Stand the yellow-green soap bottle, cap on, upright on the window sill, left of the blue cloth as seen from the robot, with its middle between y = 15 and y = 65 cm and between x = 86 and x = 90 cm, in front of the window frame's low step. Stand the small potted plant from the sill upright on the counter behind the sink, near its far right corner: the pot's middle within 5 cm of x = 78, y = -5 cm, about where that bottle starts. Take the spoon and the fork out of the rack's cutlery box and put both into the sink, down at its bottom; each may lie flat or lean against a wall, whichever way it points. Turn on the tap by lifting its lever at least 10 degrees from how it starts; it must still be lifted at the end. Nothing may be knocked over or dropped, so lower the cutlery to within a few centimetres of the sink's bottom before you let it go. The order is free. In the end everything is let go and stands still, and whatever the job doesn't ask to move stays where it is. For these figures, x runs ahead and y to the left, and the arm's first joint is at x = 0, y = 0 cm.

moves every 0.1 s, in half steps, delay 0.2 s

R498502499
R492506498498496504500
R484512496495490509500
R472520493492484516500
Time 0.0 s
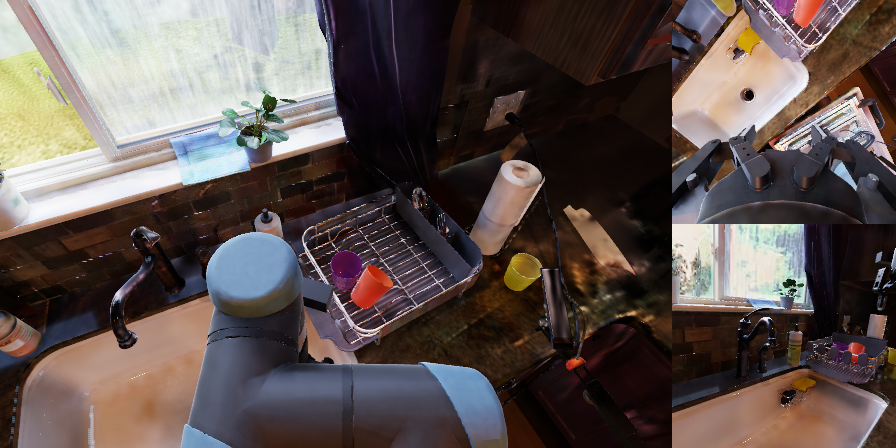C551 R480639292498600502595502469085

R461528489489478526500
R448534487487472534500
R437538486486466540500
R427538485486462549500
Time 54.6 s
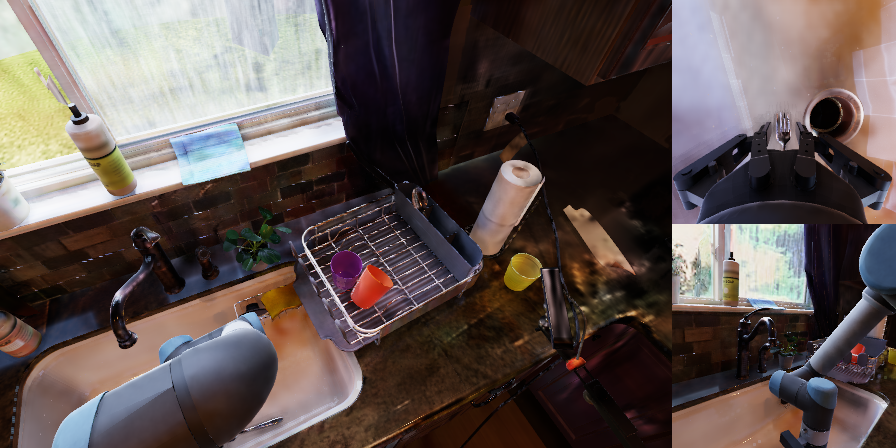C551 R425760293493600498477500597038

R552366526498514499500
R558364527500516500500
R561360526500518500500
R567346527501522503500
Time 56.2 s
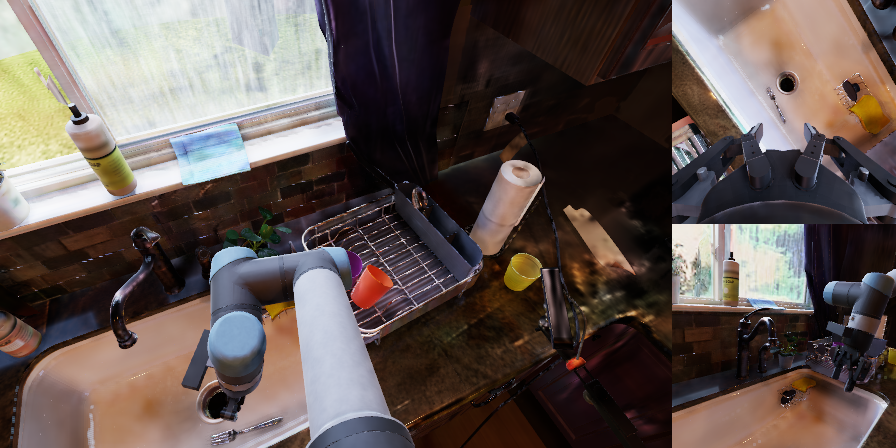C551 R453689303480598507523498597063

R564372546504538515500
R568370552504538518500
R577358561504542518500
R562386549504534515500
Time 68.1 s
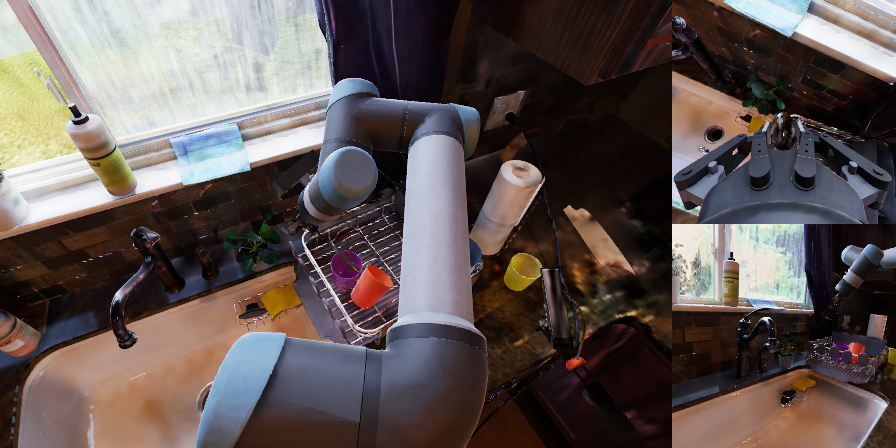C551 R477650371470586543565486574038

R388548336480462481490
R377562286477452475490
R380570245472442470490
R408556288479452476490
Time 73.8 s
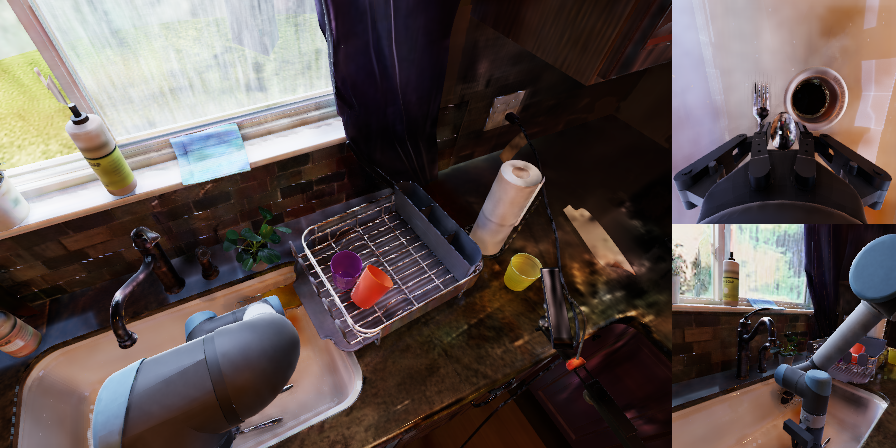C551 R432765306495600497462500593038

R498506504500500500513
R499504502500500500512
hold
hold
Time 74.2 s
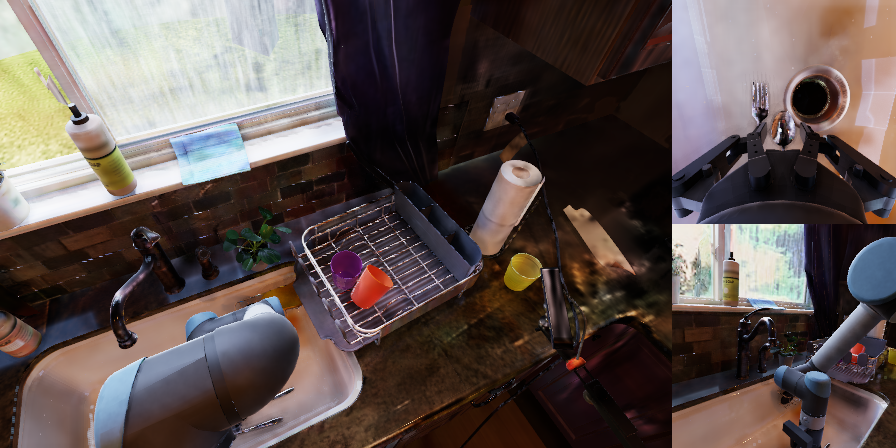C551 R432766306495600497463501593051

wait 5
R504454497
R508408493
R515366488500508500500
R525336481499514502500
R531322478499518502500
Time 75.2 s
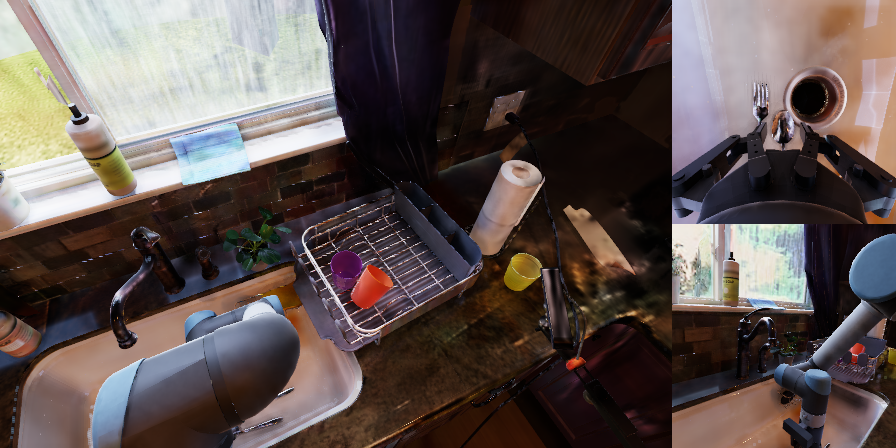C551 R432761306495600497463501593051

R528360480499516502500
R529358479501516503500
R530358486501518507500
R533348492501520512500
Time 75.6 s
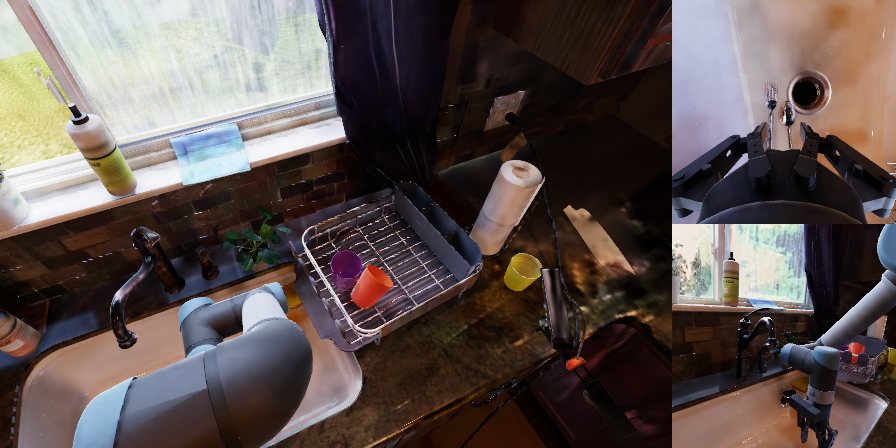C551 R435742303494600498469500595051

R532346503503524524489
R532350512504528536489
R531356522509530545481
R529362531510530552481
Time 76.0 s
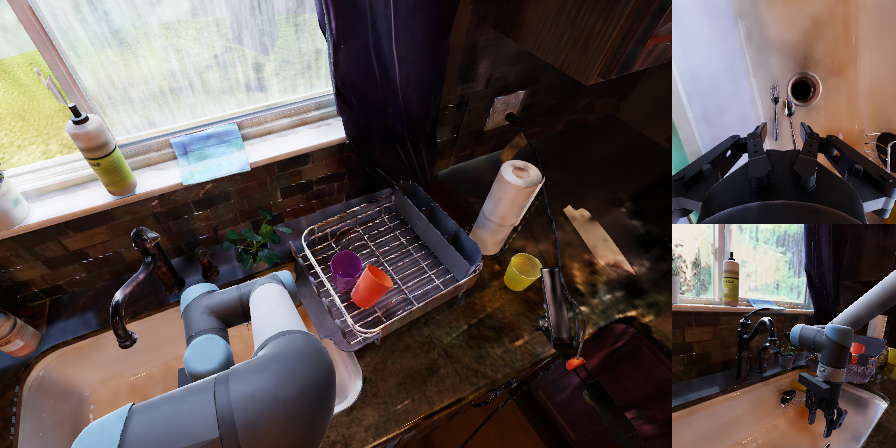C551 R439724303488599499478498597051

R528366539511530555482
R525368544511530555484
R516370548512530555483
R509374554512530555485
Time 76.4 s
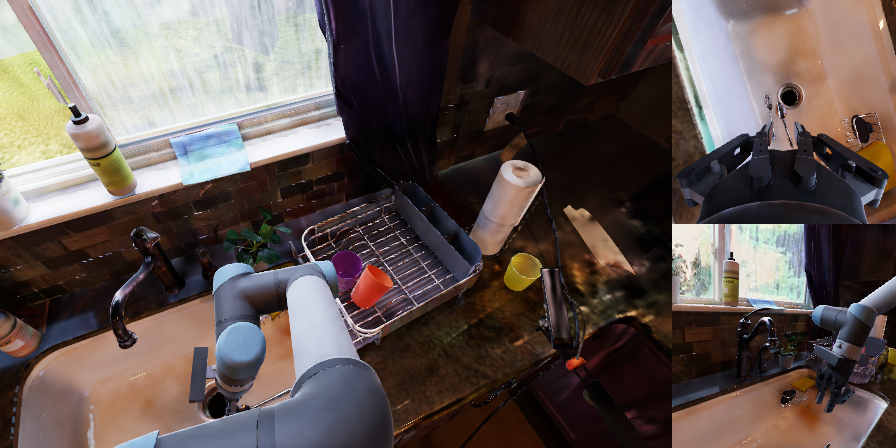C551 R442708308467594506492491599032

R495378558512530555489
R485382564511530557490
R471388571511530557494
R459390576511530557495
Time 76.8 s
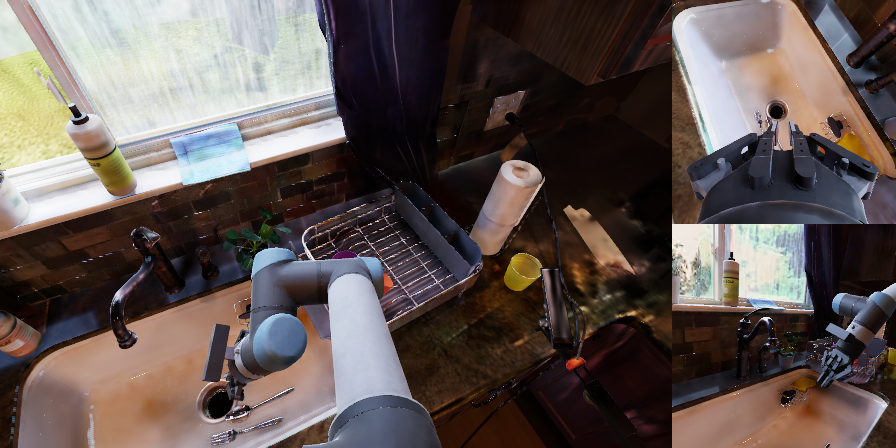C551 R443694314448584516507486599017

R451394580511532557495
R444394584511532557495
R442396585511530557495
R439396586512530555500
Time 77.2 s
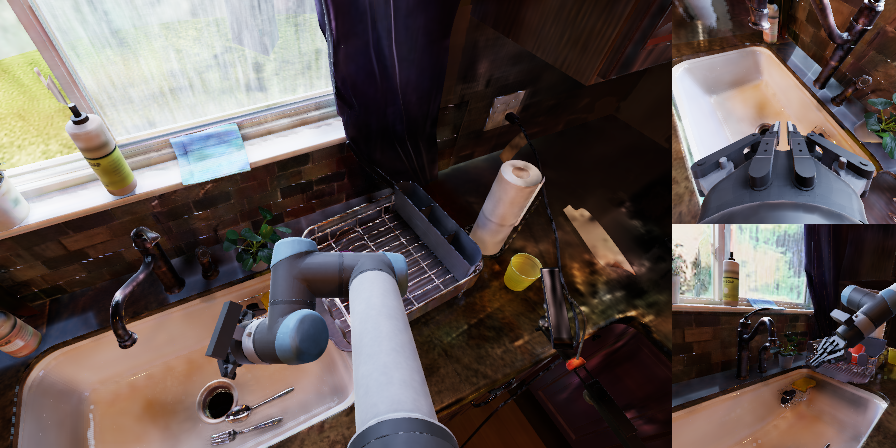C551 R438682324433569527524485596011

R439396586512530555495
R437396585512530555495
R437396585511530557495
R435394584511528557495
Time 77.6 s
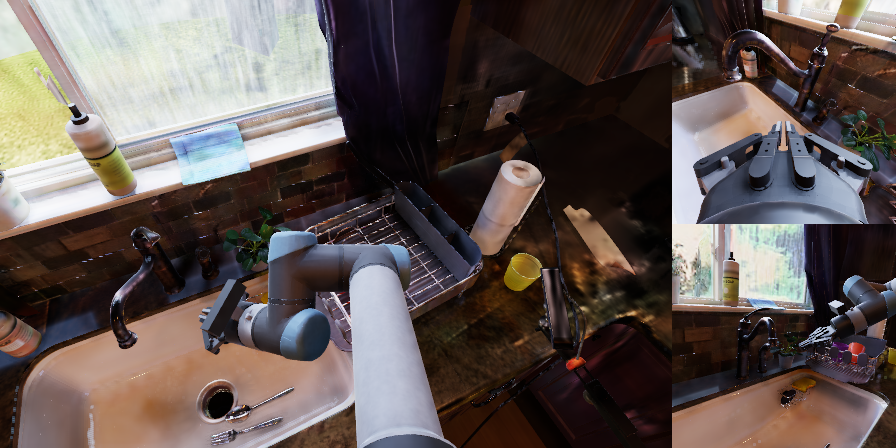C551 R431670335423550540540488591007

R435394584513528558495
R435394584513528558500
R451418562510522543500
R465442538507514530500
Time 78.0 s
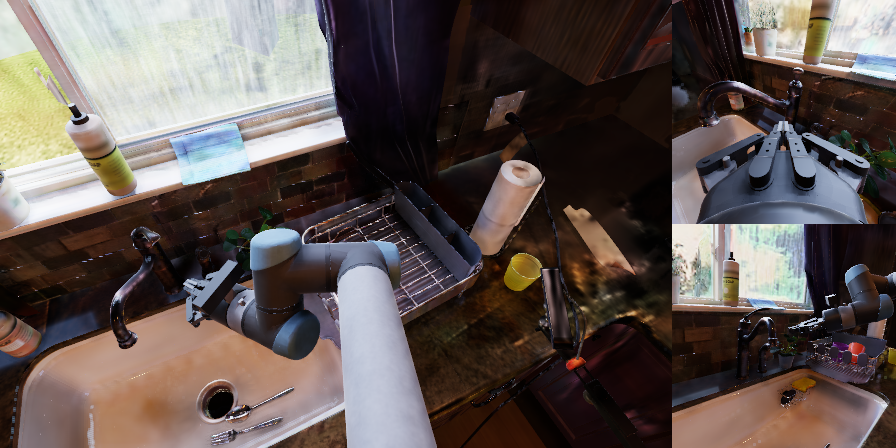C551 R423659346420529552553495584002

R479464519504508518500
R490480506502504510499
R496490500
R497494496
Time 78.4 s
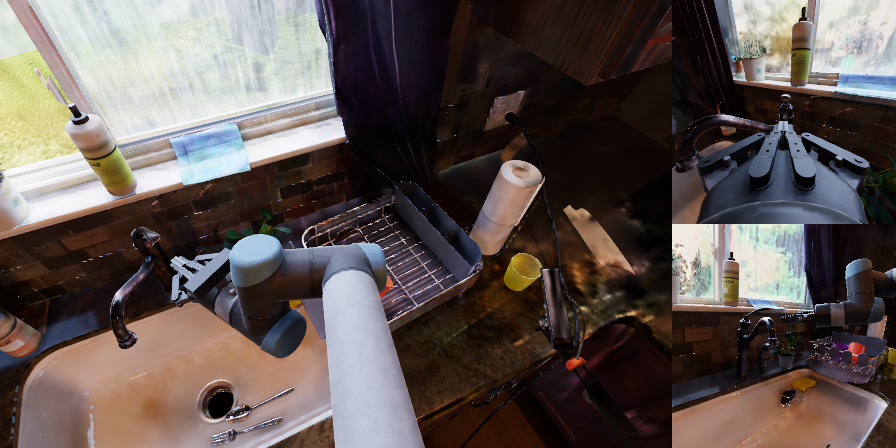C551 R419652351420518558559500581001

R497496496
R499498497
hold
hold
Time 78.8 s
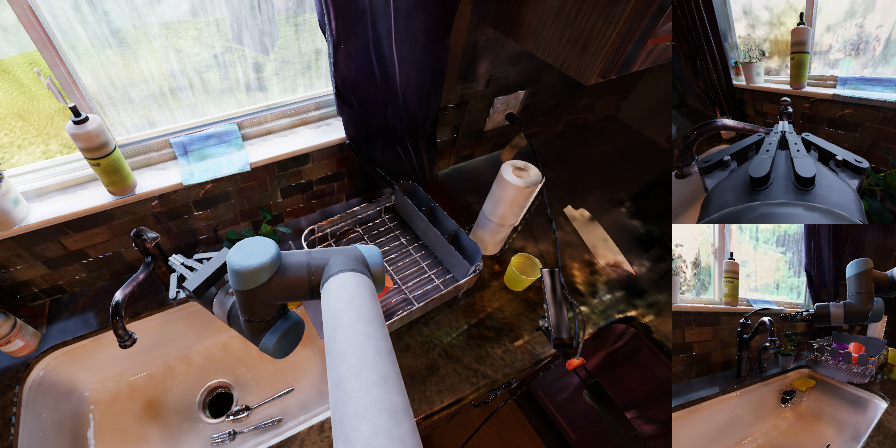C551 R419651351421517558559500581001

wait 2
R492502507
R481500515
R473500522
R467500530
R463500533
R462500535
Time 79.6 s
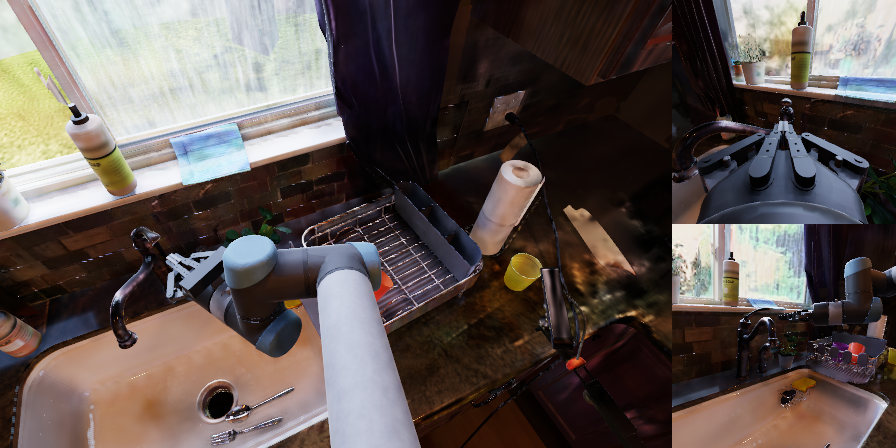C551 R417651352420517558559500581001

R462500535
R464500531
R466500532
R466498532
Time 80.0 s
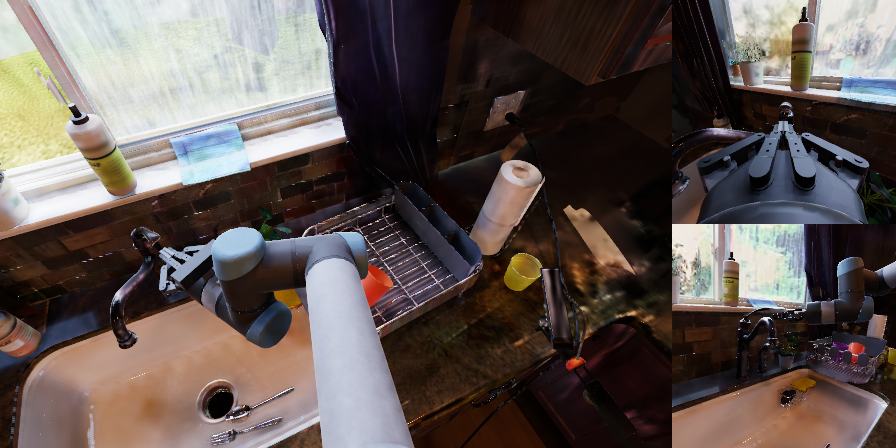C551 R412651356420517558559500581001

R467496530
R468496529
R470496528
R476498521
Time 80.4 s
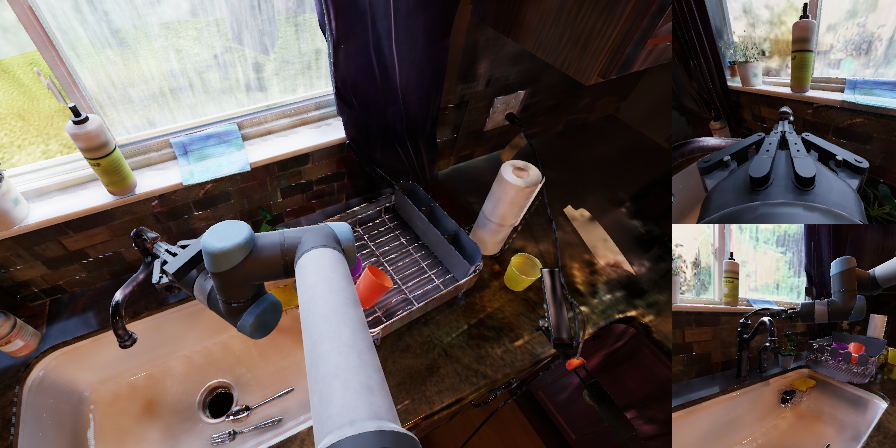C551 R408650359420517558559500581001

R481494520
R483490516
R486486515
R486482515
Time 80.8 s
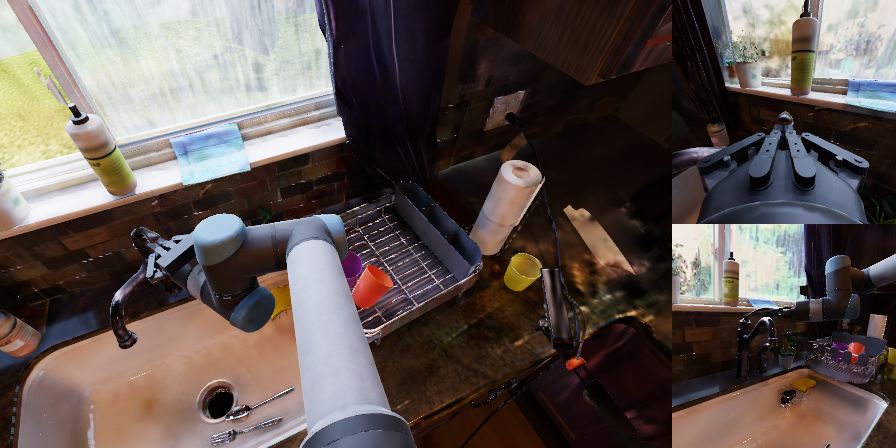C551 R406650361420517558559500581001

R486480515
R486480515
R487478513
R487476513
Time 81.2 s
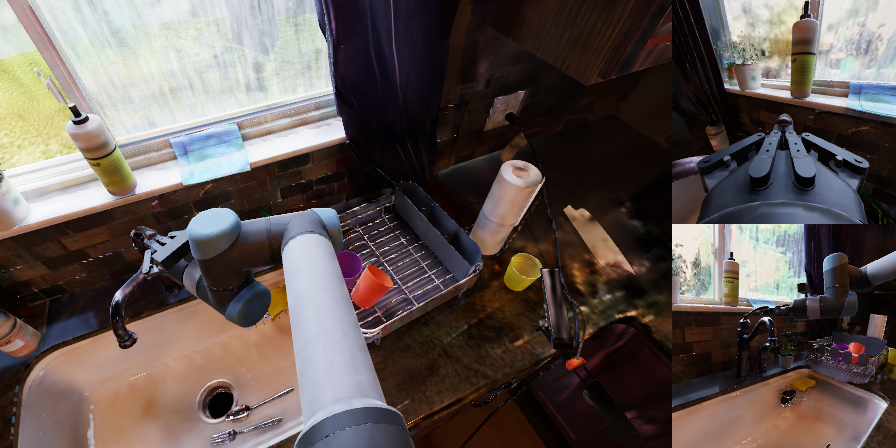C551 R404648362421517558559500581001

R487474513
R487472513
R489478512
R493482510
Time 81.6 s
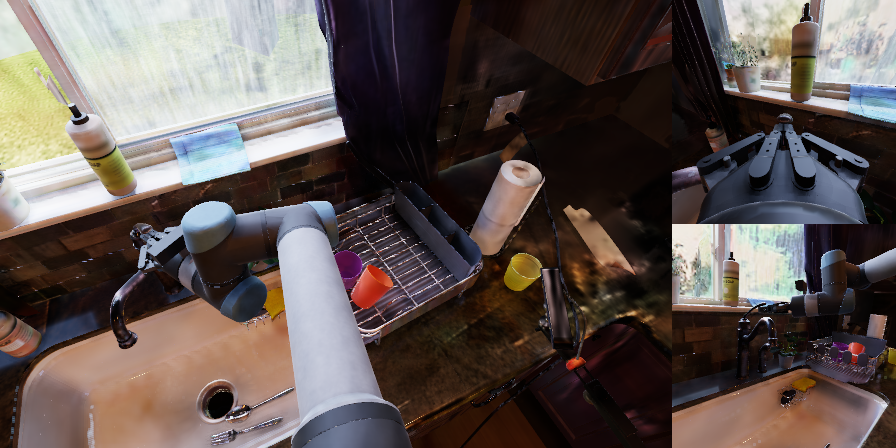C551 R403646364421518558559500581001

R495488509
R496492507
R497494505
R497494505
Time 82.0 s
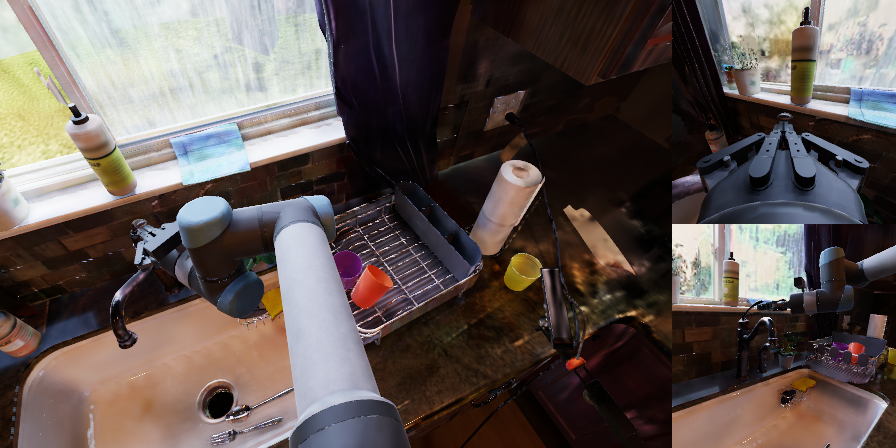C551 R402644364421518558559500581001

R498496504
R498496504
hold
hold
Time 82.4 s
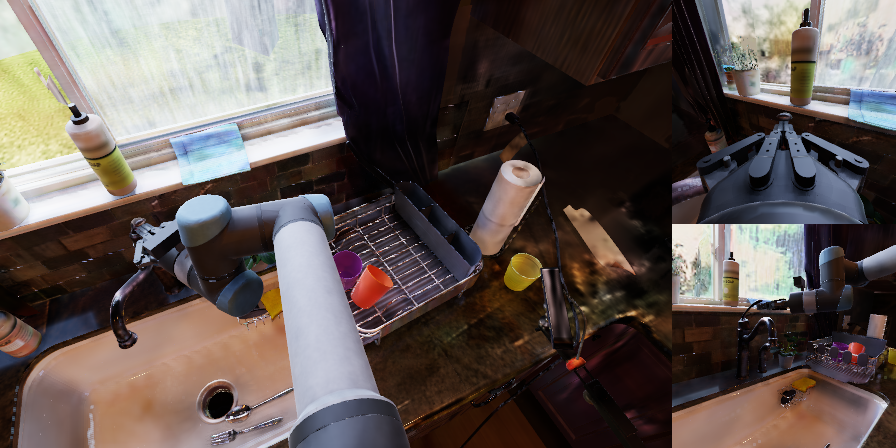C551 R402643365421517558559500581001

hold
R511498492
R519496485
R529494479
R534492472
R539492468
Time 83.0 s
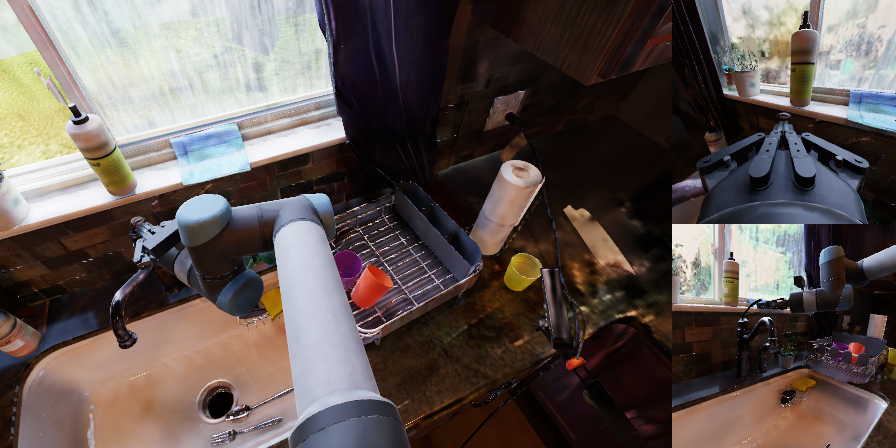C551 R403643364421517558559500581001

R539492466
R539492466
R545478451498498499514
R550462436498498499508
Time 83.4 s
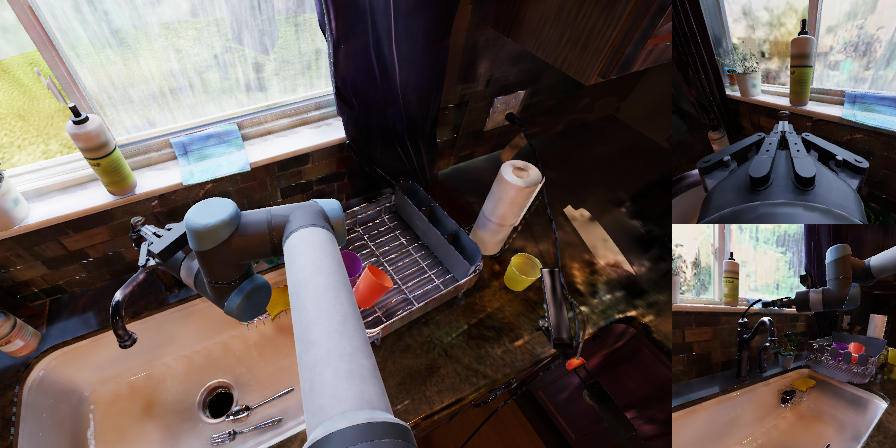C551 R407641361421517558559500581001

R548456428498500499533
R542454425498500499533
R537452422498500499540
R533452421500500500540
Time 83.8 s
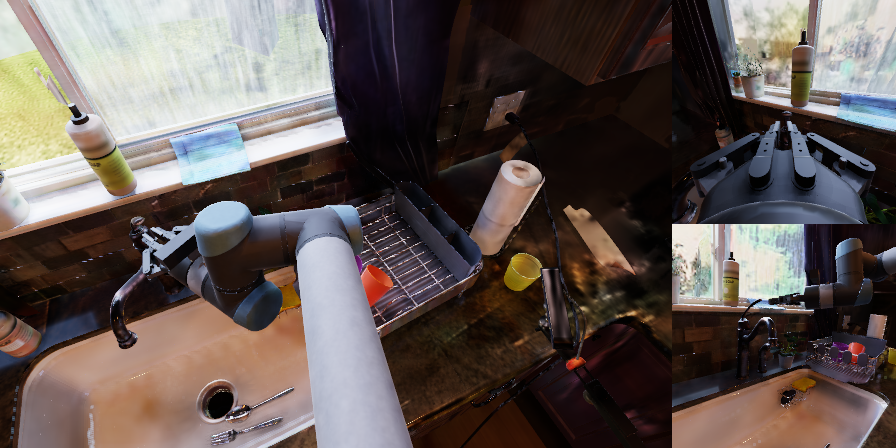C551 R412636354420517558559500581010

R531450417500500500540
R530448414500500500540
R523462433498500499538
R515476452498500499534
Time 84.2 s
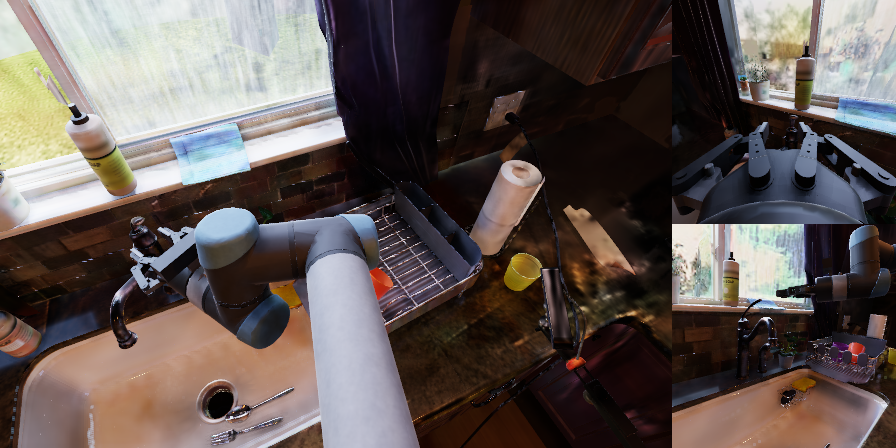C551 R416630345420516558559500581051

R510490471498500499524
R506498483498500499512
R505502489
R504504493
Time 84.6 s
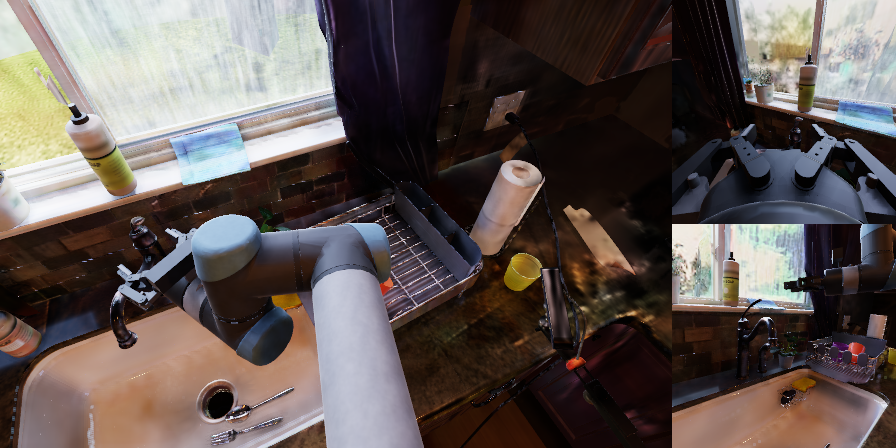C551 R417626340421517558559500581085

R503504495
R502504496
hold
hold
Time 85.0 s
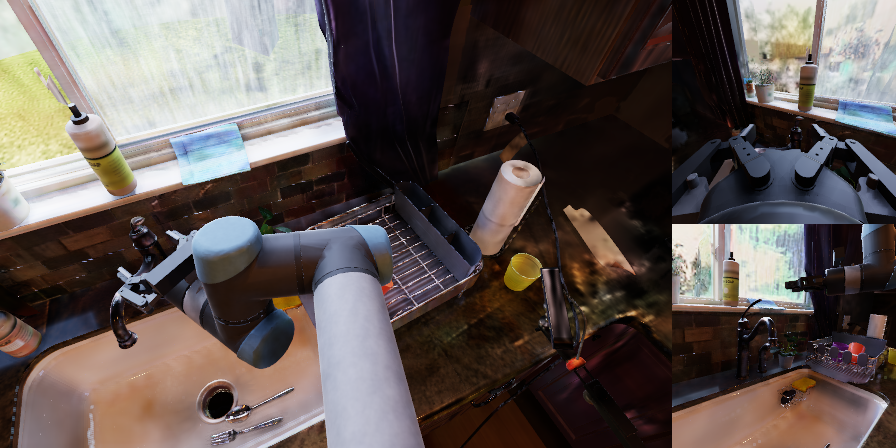C551 R418627339421517558559500581085

hold
hold
hold
hold
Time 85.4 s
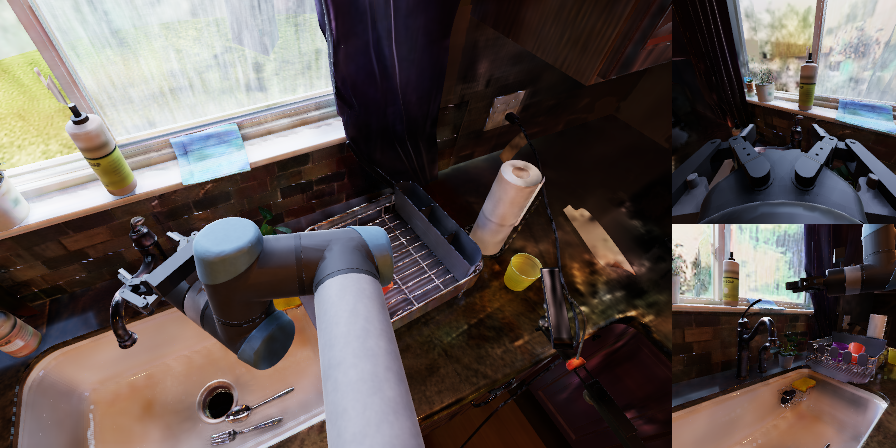C551 R418627339421517558559500581085

hold
hold
hold
hold
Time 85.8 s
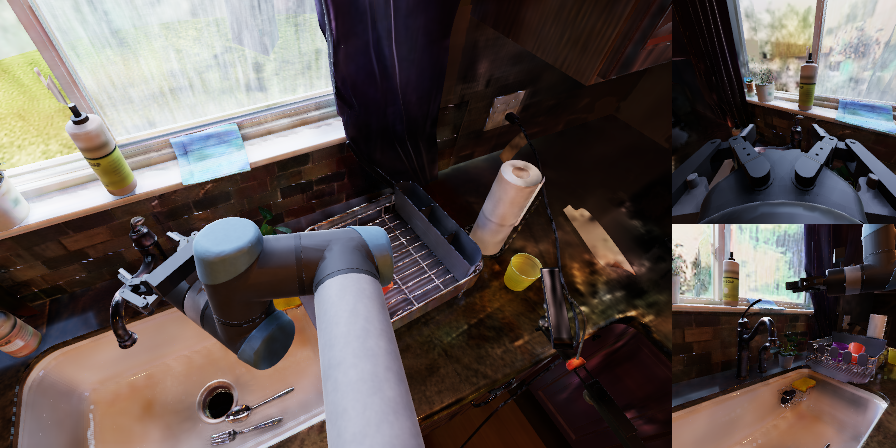C551 R418627339421517558559500581085

hold
hold
hold
hold
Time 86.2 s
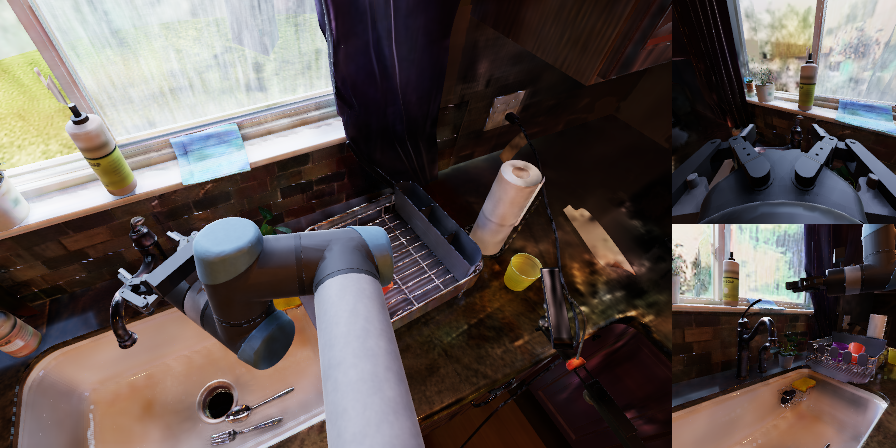C551 R418627339421517558559500581085

hold
hold
hold
hold
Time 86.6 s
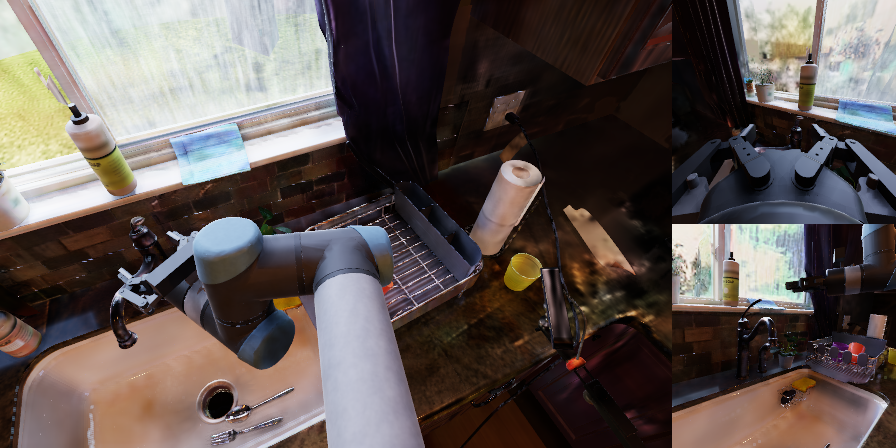C551 R418627339421517558559500581085

done
